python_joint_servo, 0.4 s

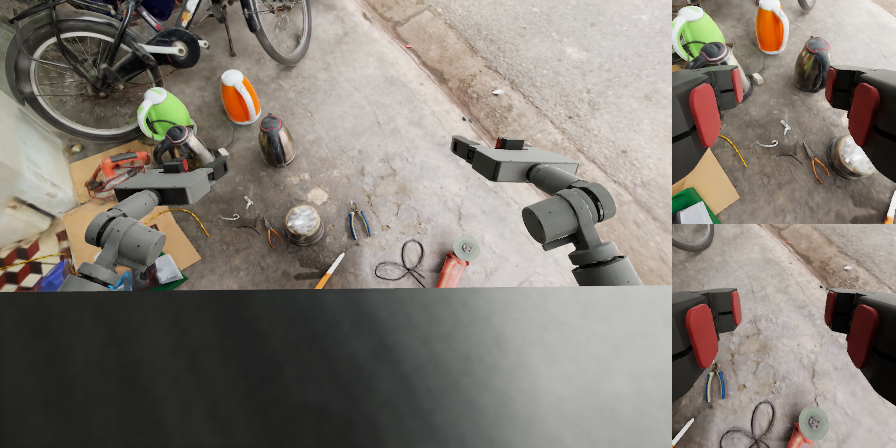R joints 104 -88 70 89 -12 -55 -153, 714 -413 500, 76 -1 -64, -3 -100 -2, 106. L joints -81 -90 108 -96 21 40 -27, 709 395 421, 76 -4 -64, -5 -100 1, 106. Torso joints 316. Base. Camera 139 1 1233, 41 -1 -91, -1 -100 0
right.servo_j([1.823, -1.531, 1.221, 1.550, -0.212, -0.963, -2.677])
right.gripper.move(0.106)
left.servo_j([-1.407, -1.565, 1.882, -1.682, 0.359, 0.696, -0.472])
left.gripper.move(0.106)
torso.move(0.316)
base.move(0.000, 0.000, 0.000)

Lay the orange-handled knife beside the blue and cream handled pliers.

right.servo_j([1.805, -1.491, 1.207, 1.536, -0.184, -0.911, -2.587])
left.servo_j([-1.360, -1.537, 1.894, -1.673, 0.337, 0.611, -0.453])
